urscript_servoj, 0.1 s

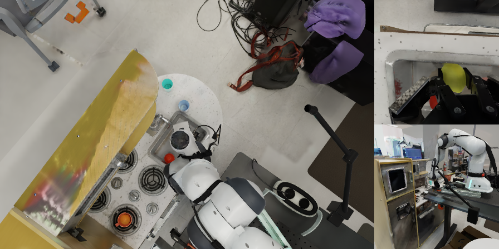R joints -6 63 -9 -105 9 164 -25, 525 -176 51, -10 -8 -99, -12 99 -7, 40. Camera 454 -63 1562, 10 -12 -99, -79 -62 0
servoj([-0.0998, 1.0997, -0.1649, -1.8337, 0.1507, 2.8642, -0.4410])
rq_move(139)

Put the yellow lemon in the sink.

servoj([-0.0943, 1.1719, -0.1699, -1.7458, 0.1542, 2.8588, -0.4073])
rq_move(254)
